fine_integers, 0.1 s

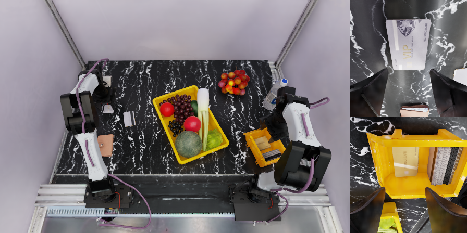R 228 -376 119, 5 -23 -97, -95 -31 3, 61. L 430 381 27, 17 0 -99, 0 -100 0, 66. Camera -172 14 963, 50 1 -86, 0 -100 -1
22818,-37602,11947,24110,-17371,2569,6112,42986,38078,2735,-31284,81,-2643,6550

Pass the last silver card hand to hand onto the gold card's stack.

23017,-37679,12615,24113,-17435,2813,6228,42986,38078,2735,-31298,84,-2635,6626
